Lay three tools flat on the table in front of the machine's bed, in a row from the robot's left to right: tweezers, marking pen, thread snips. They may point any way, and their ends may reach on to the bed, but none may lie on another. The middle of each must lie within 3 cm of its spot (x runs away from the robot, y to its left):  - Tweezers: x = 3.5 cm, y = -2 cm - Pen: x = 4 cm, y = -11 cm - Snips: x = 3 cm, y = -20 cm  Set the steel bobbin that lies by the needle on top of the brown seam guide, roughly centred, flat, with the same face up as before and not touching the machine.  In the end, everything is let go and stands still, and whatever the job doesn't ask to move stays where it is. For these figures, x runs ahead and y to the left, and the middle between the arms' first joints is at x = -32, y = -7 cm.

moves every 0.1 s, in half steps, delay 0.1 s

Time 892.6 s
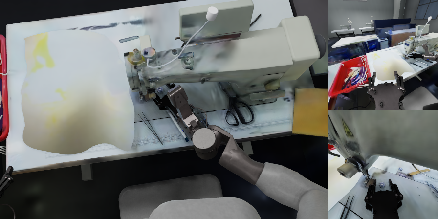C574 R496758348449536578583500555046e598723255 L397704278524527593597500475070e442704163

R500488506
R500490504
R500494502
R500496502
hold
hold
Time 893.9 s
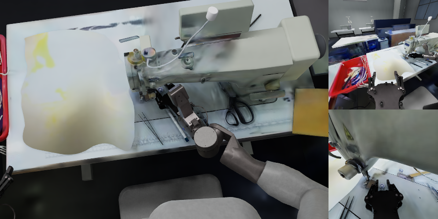C574 R496757349446535577582500557030e599723255 L397704278524527593597500475070e442704163

R498514496500494500500
R502516496500494498500
R498514494498494498500
R500514496498494500500
R498510498
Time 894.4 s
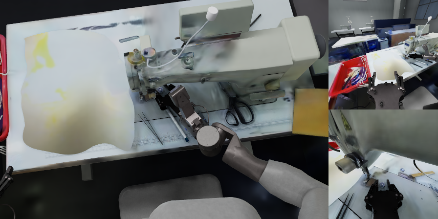C574 R496759348442534574579500562030e600722256 L397704278524527593597500475070e442704163

R500508498
R498504498
R498504496
R498504496
R498506496
R500504498
hold
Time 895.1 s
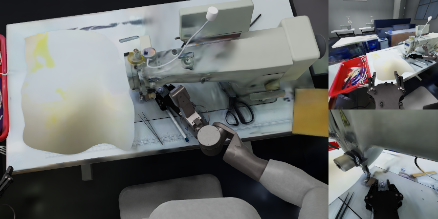C574 R496760348442535573578500562030e601722256 L397704278524527593597500475070e442704163

hold
hold
R500500500500500500479
R500500500500500500479
R500500500500500500487
R500500500500500500491
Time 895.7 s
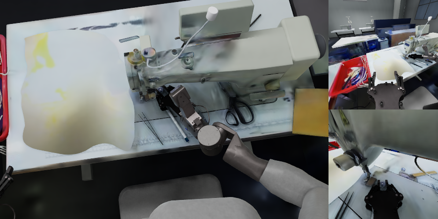C574 R496760348442535573578500562019e601722256 L397704278524527593597500475070e442704163

R500500500500500500491
R500500500500500500491
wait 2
R496490498
R494480498
R488480495502496500490
R484488495502492500490
R484494495502492500490
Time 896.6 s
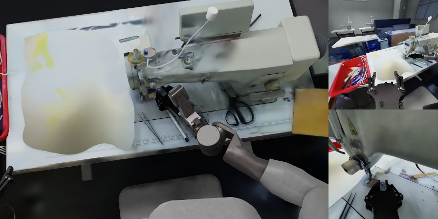C574 R494758347439535572576500564019e601722257 L397704278524527593597500475070e442704163

R486494495500494500490
R486498495500494500490
R486498495
R488498497502496500490
R490498497
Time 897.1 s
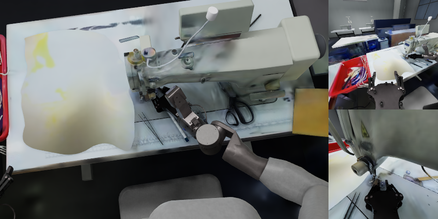C574 R491758346436535569574500568019e601721258 L397704278524527593597500475070e442704163

R492498499500496500490
R490496497
R490496497500496500490
R490498495
R490498497
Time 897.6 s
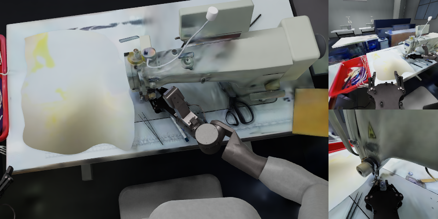C574 R489758345434535567571500570019e600721259 L397704278524527593597500475070e442704163

R490498497500496500490
R492498499
R496500500
R494504498
R492504497
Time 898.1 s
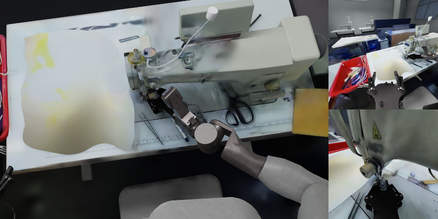C574 R488758344433535565570500571019e600721259 L397704278524527593597500475070e442704163

R490502497
R490502497
R492502497
hold
hold
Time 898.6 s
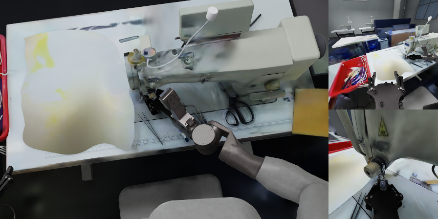C574 R486758343433535565570501571019e599722259 L397704278524527593597500475070e442704163

hold
hold
R500500500500500500514
R500500500500500500509
R500500500500500500506
hold
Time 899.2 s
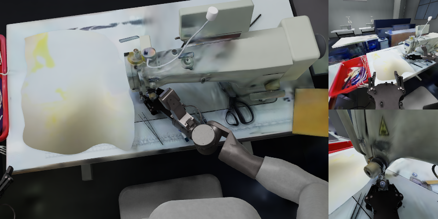C574 R486759343433535566570500571028e599722259 L397704278524527593597500475070e442704163

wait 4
R504490494
R511480491
R513476491
R510486497
R504496498
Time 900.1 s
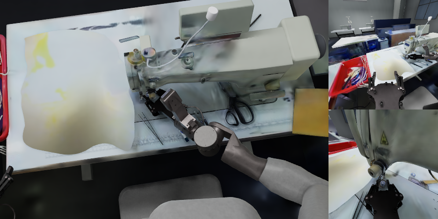C574 R487756342433535565570500572028e601721258 L397704278524527593597500475070e442704163

hold
hold
R502498502
R502498502
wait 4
R502498498e500502494
R505494488498500504500e502506478
R510490475495502510500e506512454
R521486464495504514500e507514432
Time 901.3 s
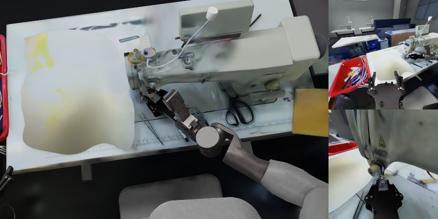C574 R489754340432534566570503571028e602722252 L397704278524527593597500475070e442704163

R534484457495506514500e511514411
R552486454493508513500e512508395
R570488453493510509500e513498383
R588492455496512506500e516486375
R602494454496512500500e516474373
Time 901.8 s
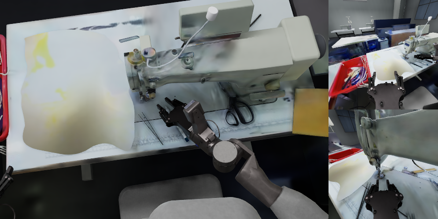C574 R501749331433529569574512567028e605723232 L397704278524527593597500475070e442704163

R610500453496512494500e516462377
R610502451497512490500e515452385
R604502450497508486500e514446397
R592502451497506484500e513444413
R578502458497504484500e510448431
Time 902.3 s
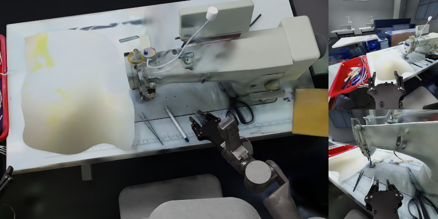C574 R526748320441534573579506561028e609713205 L397704278524527593597500475070e442704163

R557502464499502486500e506458448
R536502479499502492500e504472470
R513504489e501488488
R502502496
hold
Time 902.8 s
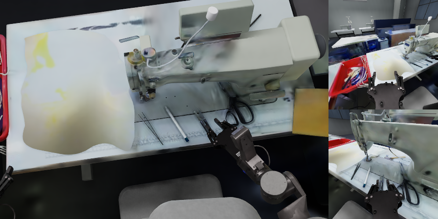C574 R537748314446539574581500559028e610705195 L397704278524527593597500475070e442704163

hold
hold
hold
hold
hold
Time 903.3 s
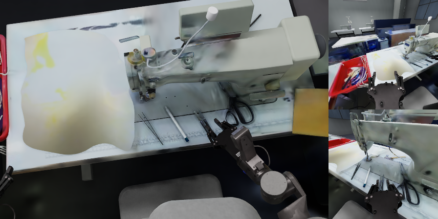C574 R537748314445540574581500559028e610705195 L397704278524527593597500475070e442704163

hold
hold
hold
hold
hold
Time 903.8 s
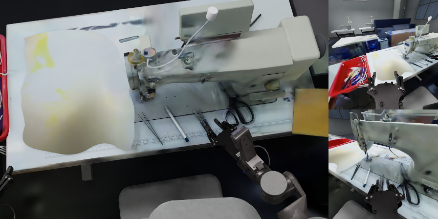C574 R536748314445540574581500559028e610705195 L397704278524527593597500475070e442704163

hold
hold
hold
hold
hold
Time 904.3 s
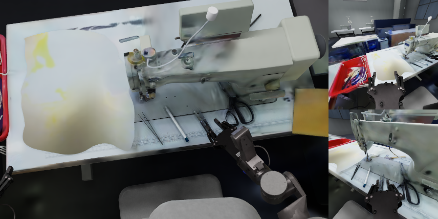C574 R536748314445540574581500559028e610705195 L397704278524527593597500475070e442704163

done
